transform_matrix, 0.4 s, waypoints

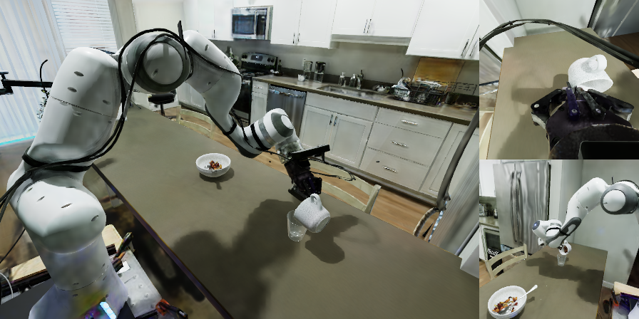R 590 -262 127, -18 -73 -66, -97 24 0, 9. Camera 6 -500 617, 62 62 -49, 72 -70 2
matrix: -0.154 -0.972 -0.179 0.590 -0.645 0.237 -0.727 -0.262 0.749 0.004 -0.663 0.127; gripper: 0.009

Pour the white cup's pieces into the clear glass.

matrix: -0.114 -0.970 -0.214 0.590 -0.405 0.241 -0.882 -0.260 0.907 -0.014 -0.421 0.136; gripper: 0.000
